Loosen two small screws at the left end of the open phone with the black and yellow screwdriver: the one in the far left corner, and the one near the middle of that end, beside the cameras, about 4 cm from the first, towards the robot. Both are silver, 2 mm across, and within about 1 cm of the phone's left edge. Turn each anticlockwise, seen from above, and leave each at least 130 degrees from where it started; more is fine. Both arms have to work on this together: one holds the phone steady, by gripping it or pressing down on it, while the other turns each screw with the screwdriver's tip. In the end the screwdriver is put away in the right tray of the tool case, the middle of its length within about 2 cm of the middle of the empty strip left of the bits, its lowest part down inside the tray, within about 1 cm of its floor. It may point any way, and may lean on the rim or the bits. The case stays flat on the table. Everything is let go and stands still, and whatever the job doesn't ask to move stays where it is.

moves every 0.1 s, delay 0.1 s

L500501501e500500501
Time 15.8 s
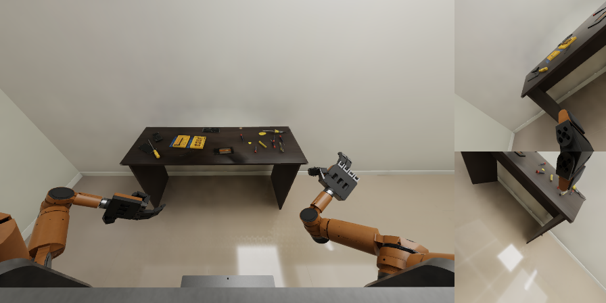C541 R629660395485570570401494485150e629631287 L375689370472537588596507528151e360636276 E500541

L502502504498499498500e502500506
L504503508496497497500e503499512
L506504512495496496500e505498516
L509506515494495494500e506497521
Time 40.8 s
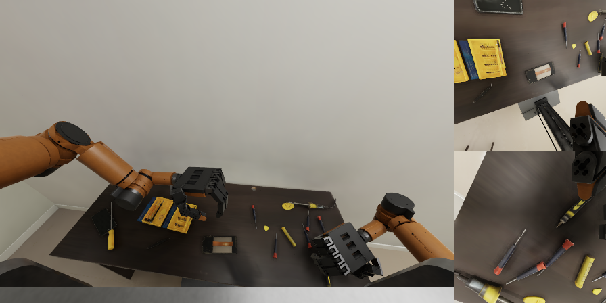C541 R599692292487599504597514479037e650634261 L485637319519586453593500537043e375572346 E500541

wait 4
R500502500
R500503500
R500502500
R501502500500501500500e509496499
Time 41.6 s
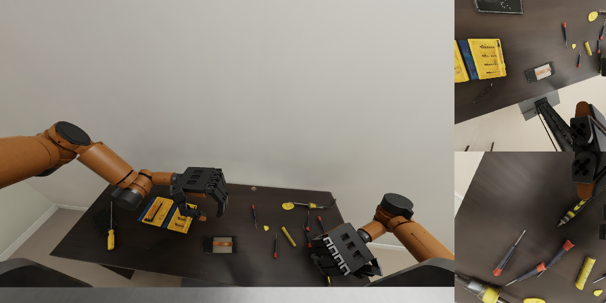C541 R599693292487599504597514479037e650634261 L485637319519586453593500537043e375572346 E500541

R501502499e510496499
R502503498
hold
R500501500
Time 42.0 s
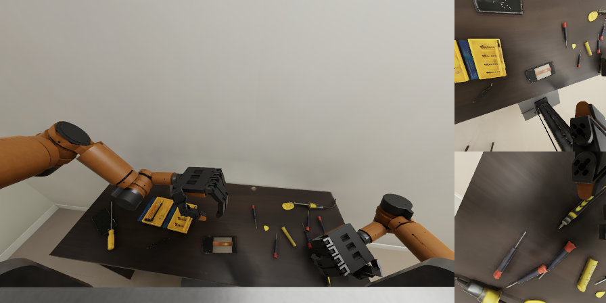C541 R599694292487599504597514478037e652633261 L485637319519586453593500537043e375572346 E500541

R500502499
R500502499500501500500
R500502500e506497500
R500503500e507497501
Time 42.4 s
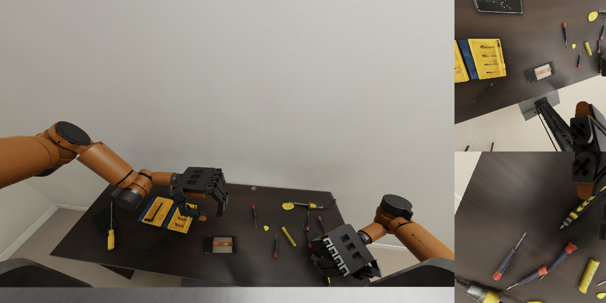C541 R599694292486599504596514477037e653633261 L485637319519586453593500537043e375572346 E500541

R502503499
R501502499
R500501499500501500500
R500502500
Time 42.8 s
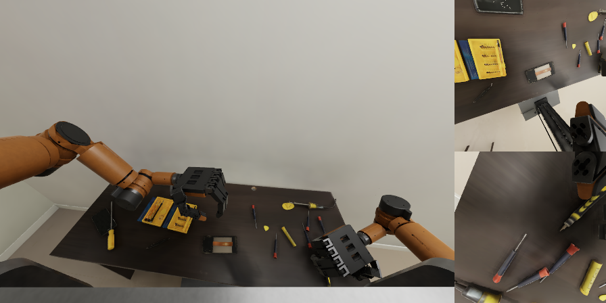C541 R599695292487599504596514477037e654633261 L485637319519586453593500537043e375572346 E500541

R500502500
R500502500
R500502500
R500502500
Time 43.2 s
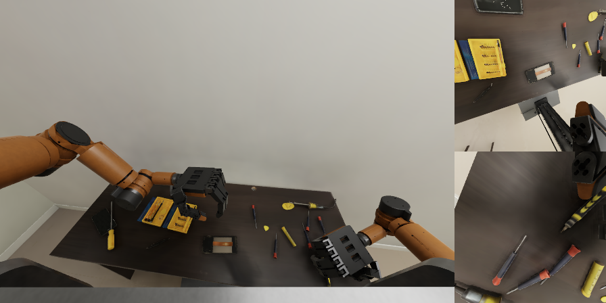C541 R599696291487599504596514476037e654633261 L485637319519586453593500537043e375572346 E500541

R500502500
R500502501
R500502501
R500502500
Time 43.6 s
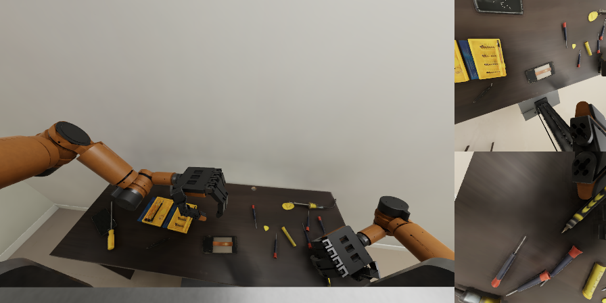C541 R599697292487599504596514476037e654633262 L485637319519586453593500537043e375572346 E500541

R500502500
R500503500
R500502500
R500502500
